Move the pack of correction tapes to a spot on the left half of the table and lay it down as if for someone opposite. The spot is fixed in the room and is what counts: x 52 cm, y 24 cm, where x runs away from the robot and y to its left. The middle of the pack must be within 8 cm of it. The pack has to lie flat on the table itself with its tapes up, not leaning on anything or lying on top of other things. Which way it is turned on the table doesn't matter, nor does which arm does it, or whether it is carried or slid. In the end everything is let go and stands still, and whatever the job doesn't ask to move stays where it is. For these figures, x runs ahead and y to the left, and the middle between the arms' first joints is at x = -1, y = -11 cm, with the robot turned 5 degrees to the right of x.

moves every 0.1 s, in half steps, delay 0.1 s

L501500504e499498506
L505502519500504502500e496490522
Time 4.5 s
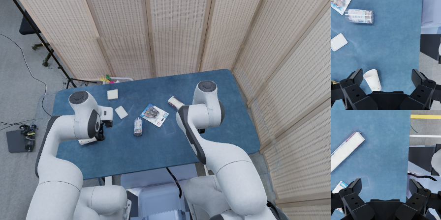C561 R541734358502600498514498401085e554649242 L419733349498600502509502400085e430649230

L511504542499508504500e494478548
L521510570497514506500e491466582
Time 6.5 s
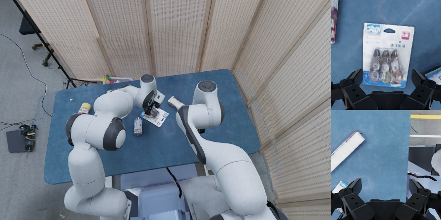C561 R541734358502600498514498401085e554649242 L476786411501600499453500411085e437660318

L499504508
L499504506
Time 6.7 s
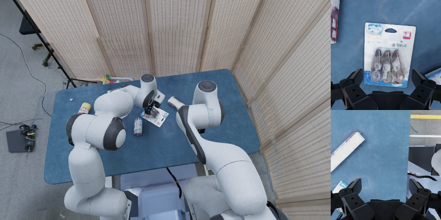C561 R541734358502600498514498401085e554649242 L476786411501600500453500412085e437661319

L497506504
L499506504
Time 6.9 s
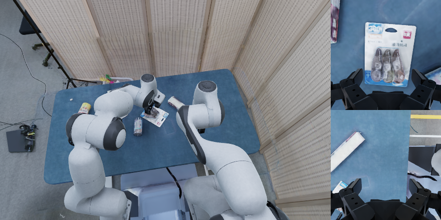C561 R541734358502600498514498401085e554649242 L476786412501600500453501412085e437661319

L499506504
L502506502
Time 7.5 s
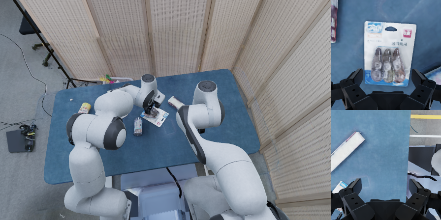C561 R541734358502600498514498401085e554649242 L476787412500600500452500412085e437661319

hold
hold
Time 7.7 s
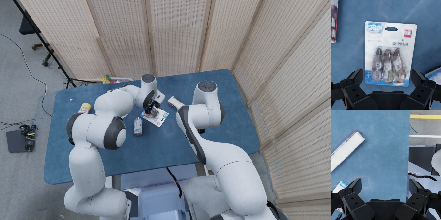C561 R541734358502600498514498401085e554649242 L476787412500600500452500412085e437661320

hold
L514520490
L525540482
L525540484
L521550483
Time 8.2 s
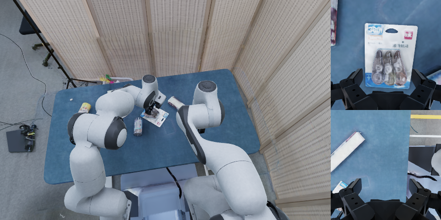C561 R541734358502600498514498401085e554649242 L478789412500600500451500413085e438662320

L512552486
L504538490
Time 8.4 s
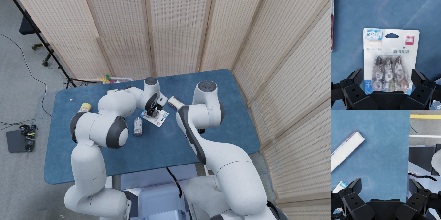C561 R541734358502600498514498401085e554649242 L480793410501600500450500413085e439664322

L497536493
L495532495
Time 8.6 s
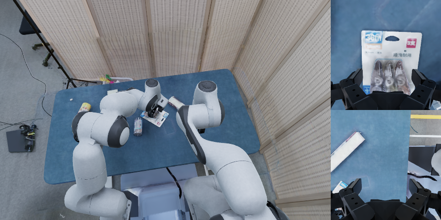C561 R541734358502600498514498401085e554649242 L481796410501600499450500413085e439665323

L494528497
L494526499
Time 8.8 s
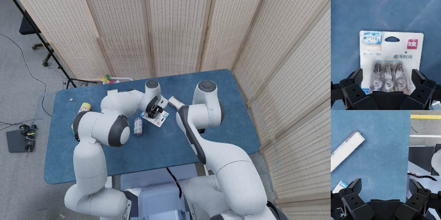C561 R541734358502600498514498401085e554649242 L481798410501600499450500413085e440666324

L494524499
L494522499
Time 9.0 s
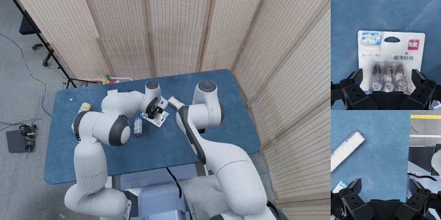C561 R541734358502600498514498401085e554649242 L481800410501600499450500413085e440667325

L494520501
L494518501
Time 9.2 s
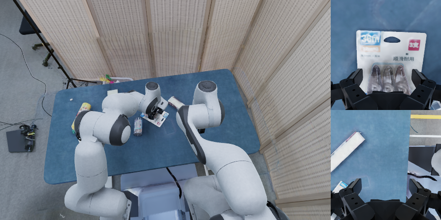C561 R541734358502600498514498401085e554649242 L481802409501600499450500413085e440668326

L494516501
L496510501
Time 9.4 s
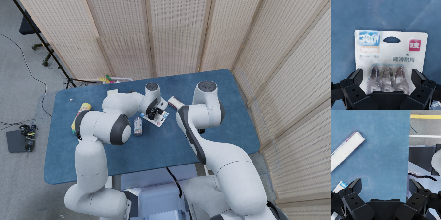C561 R541734358502600498514498401085e554649242 L481803409501600499450500413085e440669326

L496506501
L495502503
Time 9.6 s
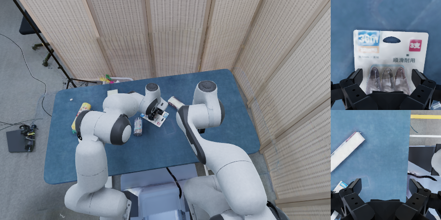C561 R541734358502600498514498401085e554649242 L481804409501600499450500413085e440669327

L495500503
L495500503
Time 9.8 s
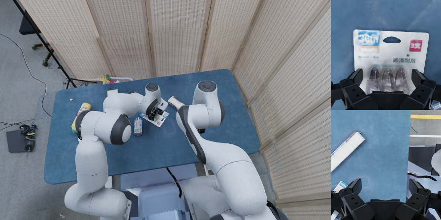C561 R541734358502600498514498401085e554649242 L481804409501600500451500413085e440669327

hold
hold
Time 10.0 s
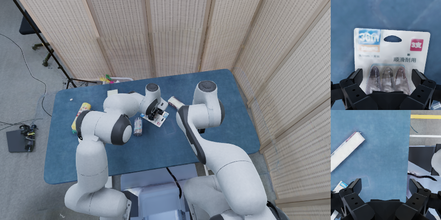C561 R541734358502600498514498401085e554649242 L481804410500600500452500413085e441669327

hold
hold
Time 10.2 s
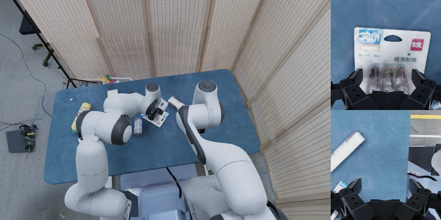C561 R541734358502600498514498401085e554649242 L480804410500600500452500412085e441669326

L500500498500502500460
L500500498500502500460
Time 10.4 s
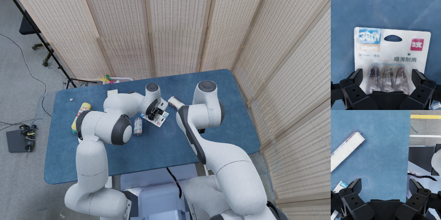C561 R541734358502600498514498401085e554649242 L480804410500600500452500412084e441669326

L500500498500502500460
L500500498498500500460
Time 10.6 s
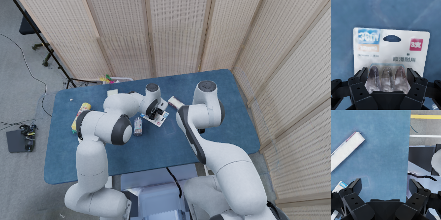C561 R541734358502600498514498401085e554649242 L480804410500600500452500412068e441669326

L498502498498500500460
L498500498498500500460
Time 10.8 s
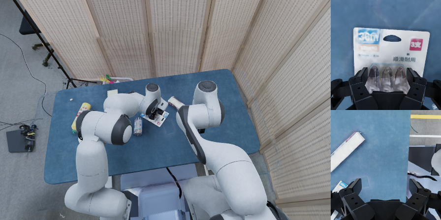C561 R541734358502600498514498401085e554649242 L480804410500600500452500412067e441669326

L498500498498500500460
hold
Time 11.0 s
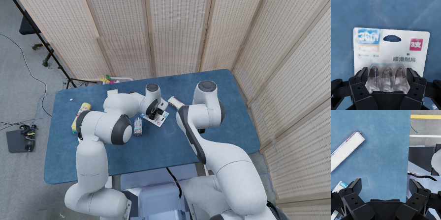C561 R541734358502600498514498401085e554649242 L480804410500600500452500412067e441669326

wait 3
L498486498
L498470498
L500438498
L500406498
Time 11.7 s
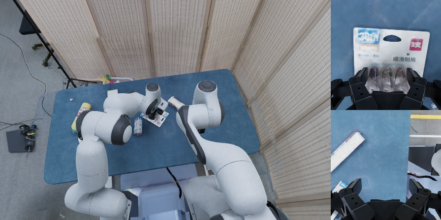C561 R541734358502600498514498401085e554649242 L480804410499600500452499412067e441669326

L502380498
L503368494
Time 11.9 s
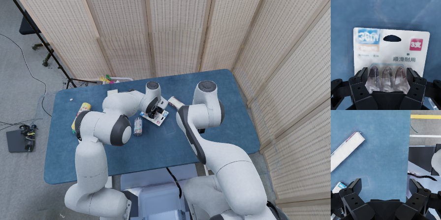C561 R541734358502600498514498401085e554649242 L480799410499600499452499412067e440667324

L503398492
L504436490
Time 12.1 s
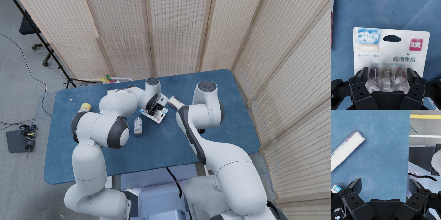C561 R541734358502600498514498401085e554649242 L480790411498600500452499412067e440663321

L502472488
L505494485
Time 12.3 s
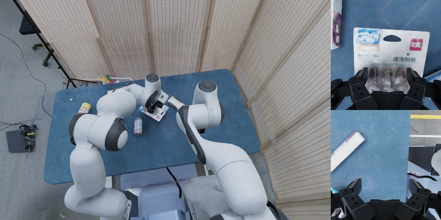C561 R541734358502600498514498401085e554649242 L480785411498600501452500412067e439661319

L505500485
L504498487
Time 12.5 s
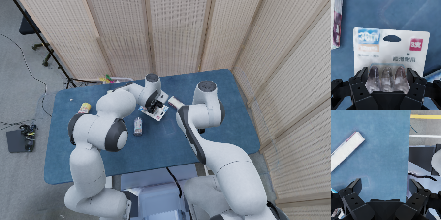C561 R541734358502600498514498401085e554649242 L480785411498600500452499412067e439661318

L504496490
L501496494
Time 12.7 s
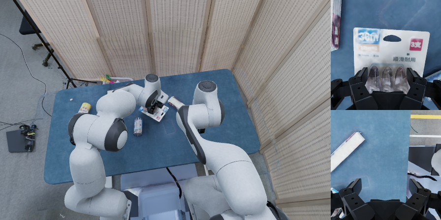C561 R541734358502600498514498401085e554649242 L480785410499600499452499412067e439661318

L501494496
L500494498
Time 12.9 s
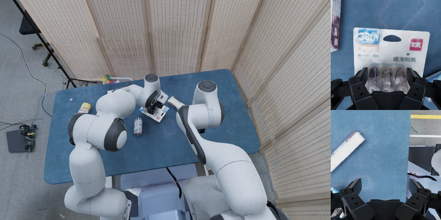C561 R541734358502600498514498401085e554649242 L480785410500600499452499412067e438661318

L500494498
L498494498
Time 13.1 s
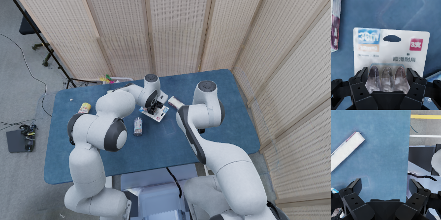C561 R541734358502600498514498401085e554649242 L480785410500600499452499412067e438660318

L498496498
hold
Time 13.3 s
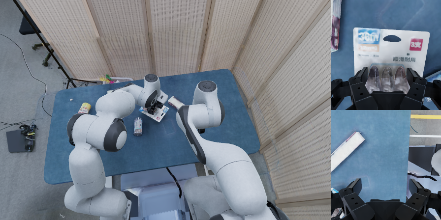C561 R541734358502600498514498401085e554649242 L480785409500600499452499412067e438660318

hold
hold
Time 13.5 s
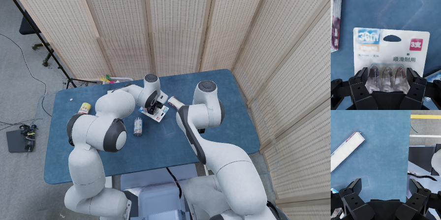C561 R541734358502600498514498401085e554649242 L480784409500600499452499412067e438660317

hold
hold
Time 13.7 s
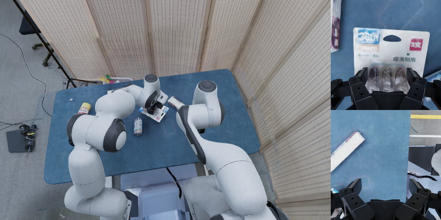C561 R541734358502600498514498401085e554649242 L480784409500600499452500412067e438660317

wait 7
L482480499
L464458496
L439450490
